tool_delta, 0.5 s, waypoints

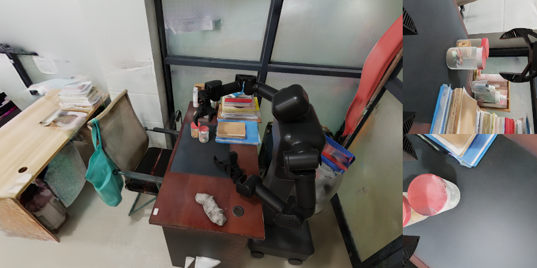R 13 900 1146, -1 100 -1, -87 -1 -49, 94. L 130 987 949, -34 17 93, 94 0 34, 94. Camera 1041, 0 65 76, 100 0 0

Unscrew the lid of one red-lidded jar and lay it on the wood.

R501494545502499500500 L500500500500500500500
